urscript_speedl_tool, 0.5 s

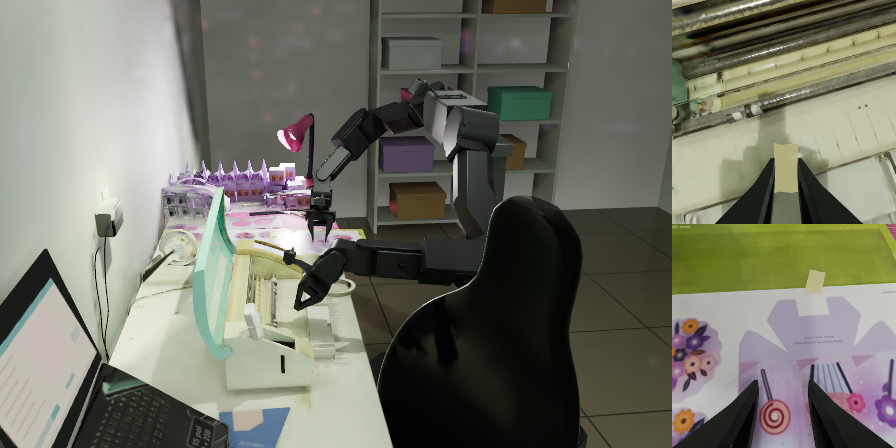R -56 785 2010, -3 68 -73, -100 -6 -2, 38. L -89 723 1407, -57 82 10, 19 2 98, 17. Camera 805, 0 34 94, 100 0 0

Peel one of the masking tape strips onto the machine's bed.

speedl(in_tool([-0.001, 0.001, 0.000, 0.00, 0.00, 0.00]), a=5) # right
rq_move(158) # right
speedl(in_tool([-0.011, -0.055, 0.012, 0.00, -0.01, -0.02]), a=5) # left
rq_move(225) # left
